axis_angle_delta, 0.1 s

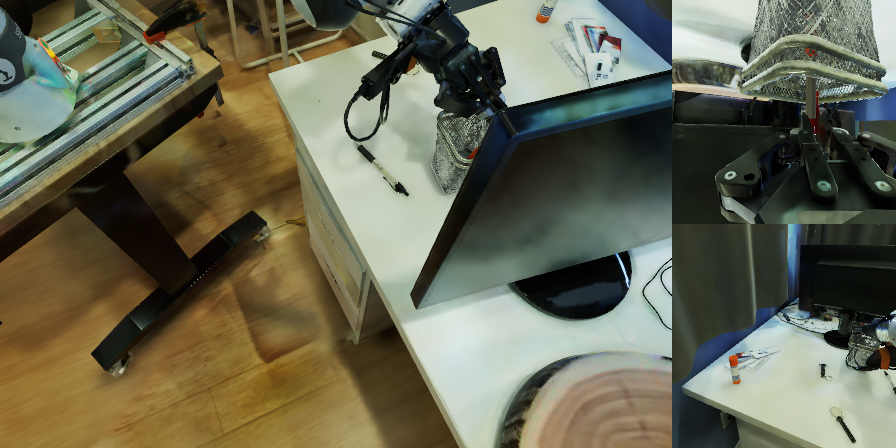R 574 423 156, 91 -2 -41, 0 100 -6, 14. Camera 668 -36 626, -30 34 -89, 75 66 1

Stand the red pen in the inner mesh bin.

position: 0.5 0.1 -1.2; rotation: 0.27 -0.72 -0.64 1.0; gripper: 0.0
